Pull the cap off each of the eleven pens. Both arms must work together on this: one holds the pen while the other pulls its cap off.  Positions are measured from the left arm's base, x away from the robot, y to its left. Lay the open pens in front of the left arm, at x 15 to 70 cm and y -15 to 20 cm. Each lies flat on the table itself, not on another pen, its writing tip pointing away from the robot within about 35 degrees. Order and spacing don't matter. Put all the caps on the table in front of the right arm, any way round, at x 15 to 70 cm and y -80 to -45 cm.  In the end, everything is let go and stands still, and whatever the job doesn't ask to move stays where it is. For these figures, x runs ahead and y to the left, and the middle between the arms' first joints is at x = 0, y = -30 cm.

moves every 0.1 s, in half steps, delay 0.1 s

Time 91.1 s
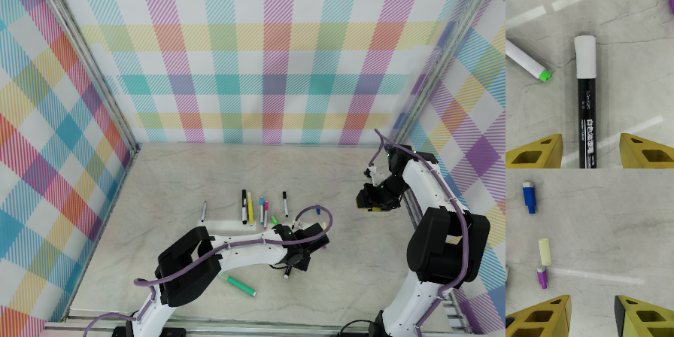C551 R584688357474596508596527495028 L528711328516593532591499458038

L502520496496500500500
L502516496
L502518496496500500500
L500522496496500502500
L500522496
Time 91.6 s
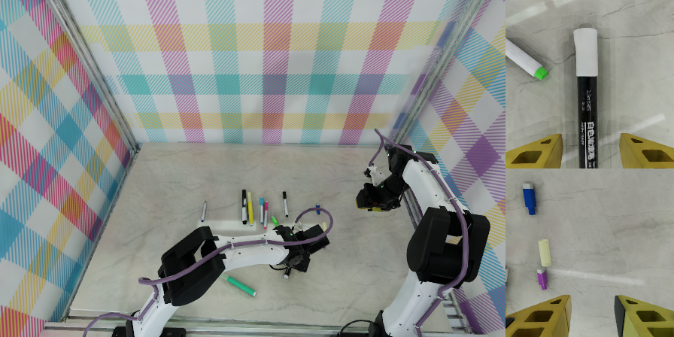C551 R584688357474596508596527495028 L528714327514594530591500458038

L500522496
L500520496496500502500
L500518496
L500522496
L500522496496498502500
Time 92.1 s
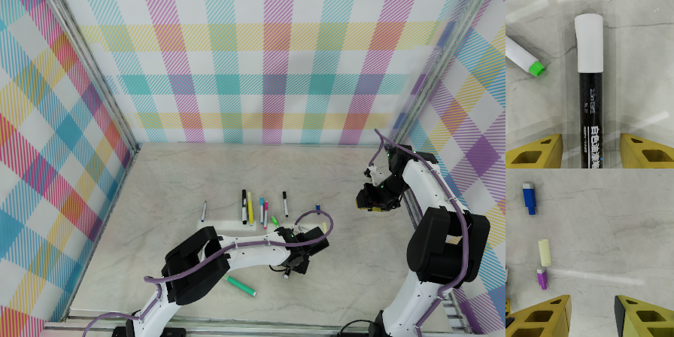C551 R584688357474596508596527495028 L527717327512595529591502458038

L500522496
L498526496496500502500
L494532494494500504500
L500500500500500500500
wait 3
R470494502502500506515 L500502500500500500463
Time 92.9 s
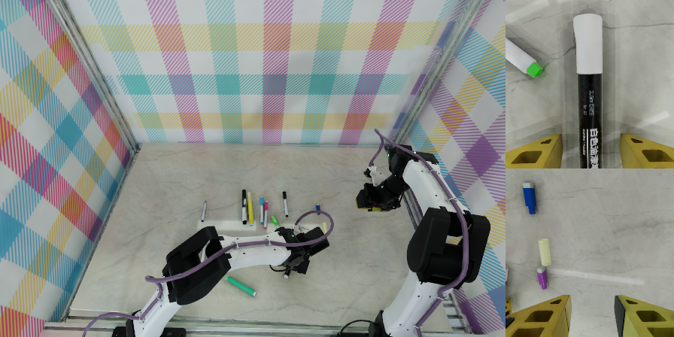C551 R584688357474596508596527495028 L528717327512595529591502458038

R440488501505498510515 L498504500500500500463
R392480502507498518508 L498504500500500500483
R358472506509496526500 L498504500500500500488
R340470506510498532500 L504480502502500496487
R340470506508500534500 L510454503503500490487
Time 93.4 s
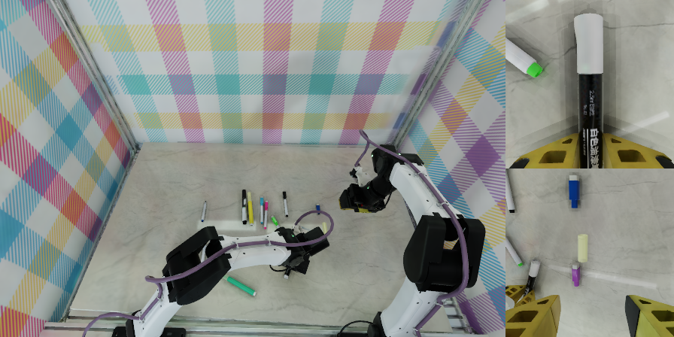C551 R568685356466594509594534499043 L528717327512595529591502458014

R342472508506502534500 L505406512504492470490
R342470510504502536500 L501358518503486450490
R342470510502504536500 L464340530498474428490
R342468510502504536500 L436342545491464414490
R342470510498504536500 L405376559487458411490
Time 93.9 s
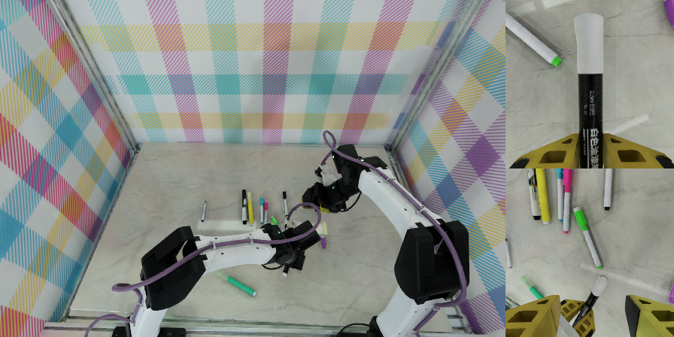C551 R536680354448585509585552503043 L523704327526592529592486463014

R340472510496502536500 L397404560485460413490
R355494514492504530500 L410428549486468419490
R369518521485504525500 L426432542490476424490
R401544529483506513500 L468458530491486440490
R426560534482506507500 L495484516490492456490
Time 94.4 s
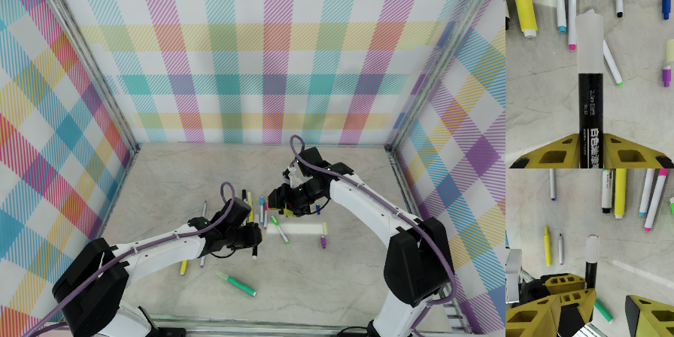C551 R509678352434575504575566501043 L497695337551581531585448495014

R454540531490504503500 L516488505494500468490
R470518530 L518486501499502478490
R477502527 L514486503503502484490
R481500525504500504500 L510488505503500486490
R483506521 L508488506503500488490
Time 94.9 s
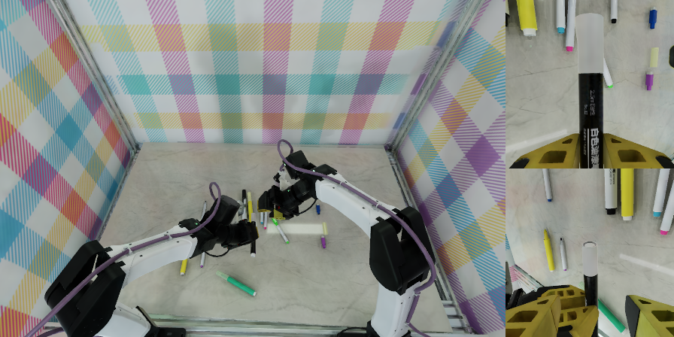C551 R504684353434575500575566494043 L497695338559576529579439500014

R483508521 L506490504503500490490
R483508521 L506492504503502490490
R483508521 L504492504503502490490
R483508519 L504492504503502490490
R483508519 L504492506503502490490
R485508517 L504492506504500492490
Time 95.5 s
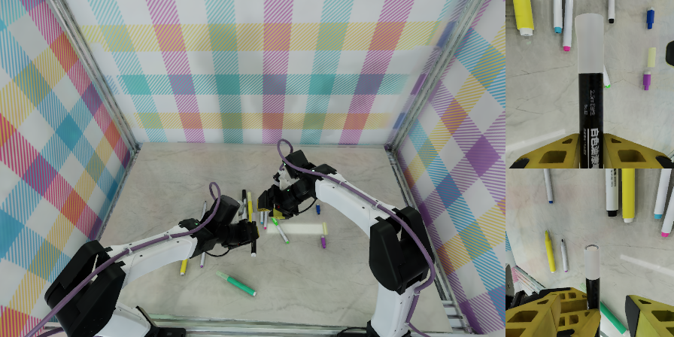C551 R504684354434575501575566494043 L498694338560575528578438500014

R487508515 L504492506506500492490
R487506515 L504492506506500492490
R487508513 L504492506506500492490
R487508513 L504492506506500492490
R487508513 L502492506506500492490
R489508513 L502490506504500492490
R489508513 L504488506504500492490
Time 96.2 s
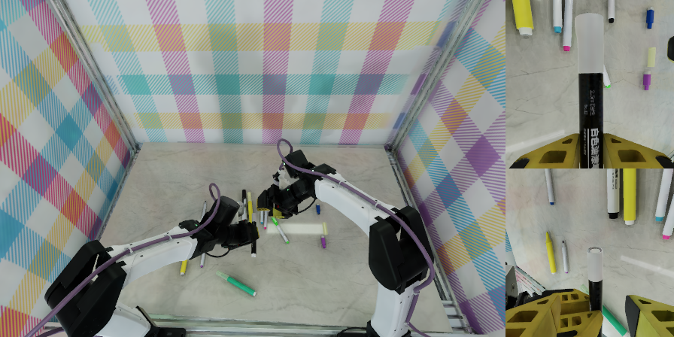C551 R504683354434575501575566494043 L498695338560575529578437499014

R487508513 L504486506504500492490
R487508513 L502488506502500494490
R487508513 L500490504
R487508513 L500490504
R489508513 L500490504
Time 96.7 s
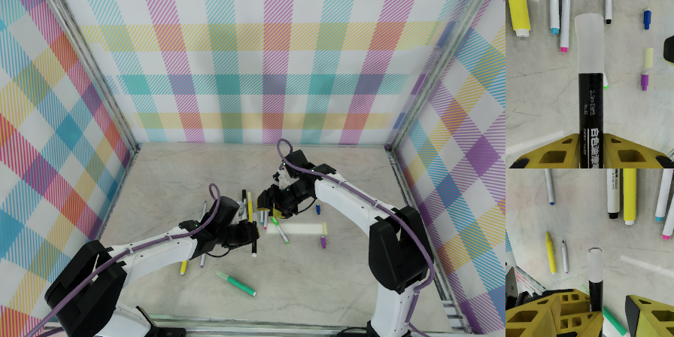C551 R503683354434575501575566494043 L498695338561574529577437499014

R490508509 L500490504
R494504504 L500490504
R496500504 L500490504
R496500504 L502490504
R496500504 L502492502
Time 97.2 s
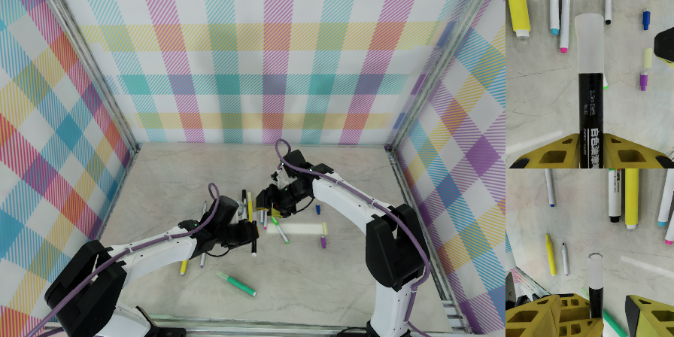C551 R502684355433575501575566494043 L498694338561573529577436499014

R496500504 L502492502
R486520501498498500500 L500496502
R476542497496496498500 L500502500500500500490
R464558496496496496500
R460562498496496496500
R466550502
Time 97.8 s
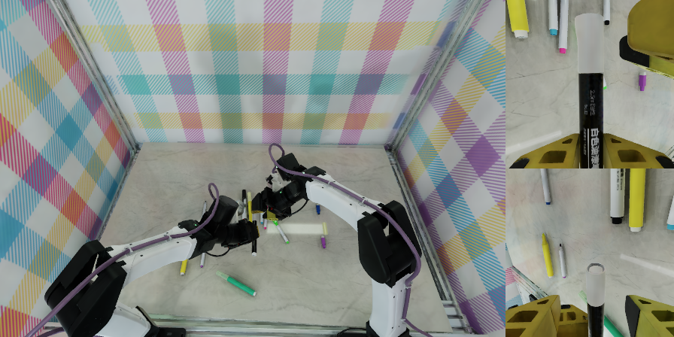C551 R498690355434575497575566495043 L498694338562573529576436499014

R474540505
R488522509
R496512508
R504510506
R506512504
